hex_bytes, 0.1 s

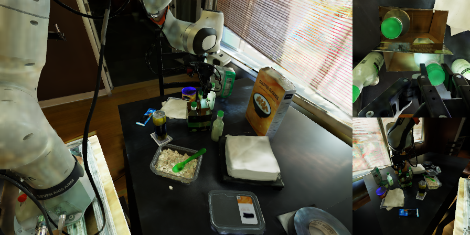R 128 453 697, 0 100 0, -8 0 100, 25. Camera 629, -1 65 76, 100 1 0

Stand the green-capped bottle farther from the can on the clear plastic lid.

808803740800800800FFF
